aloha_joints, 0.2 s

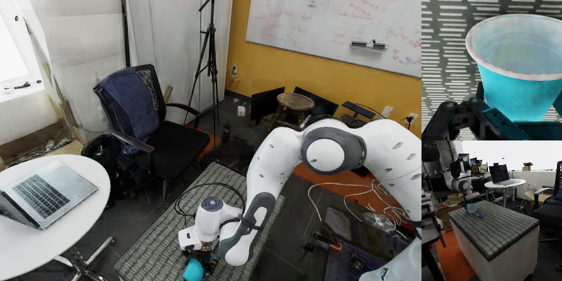R joints -11 61 21 -110 -28 169 -64, 540 179 37, 0 23 -97, -100 0 0, 75. Camera 360 471 951, 38 -68 -62, -85 -52 6
[-0.191, 1.063, 0.359, -1.921, -0.495, 2.954, -1.117, 0.85]

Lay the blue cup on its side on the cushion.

[-0.193, 1.057, 0.360, -1.927, -0.494, 2.949, -1.117, 0.85]
